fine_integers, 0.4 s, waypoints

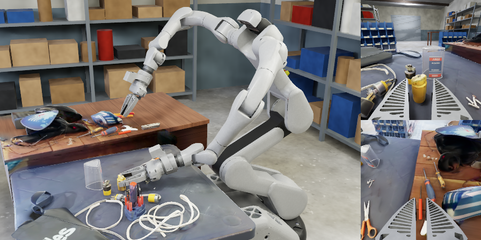R 573 -261 183, 56 14 -82, 23 -97 -1, 24. L 691 176 43, 95 -17 -28, -18 -98 0, 58. Camera 989 1682 864, -33 -88 -34, -94 35 0
57325,-26102,18262,-29069,-3371,-9126,2353,69083,17599,4303,24184,-2161,18176,5810

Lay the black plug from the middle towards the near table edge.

57336,-26103,18275,-29080,-3380,-9114,2526,66558,18127,6356,24926,-1605,16942,5906
